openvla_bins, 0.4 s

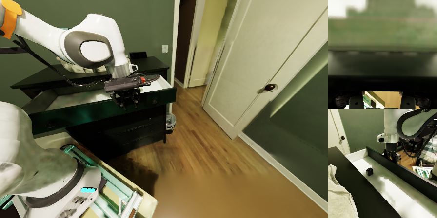R -181 -14 493, 1 77 64, 93 -24 28, 51. Camera 610, -1 -77 -64

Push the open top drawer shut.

114 106 157 137 126 130 150
